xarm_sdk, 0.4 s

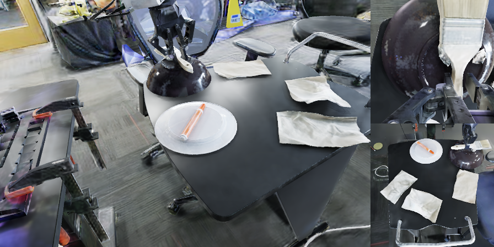R 491 203 78, 21 4 -98, 96 17 21, 26. Camera 335 -415 350, 19 76 -63, 95 -30 -7
arm.set_servo_cartesian([491.4, 203.0, 78.2, 167.6, -0.1, 100.1])
arm.set_gripper_position(247)

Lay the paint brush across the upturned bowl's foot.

arm.set_servo_cartesian([486.2, 199.3, 78.4, 168.3, 0.1, 100.1])
arm.set_gripper_position(346)
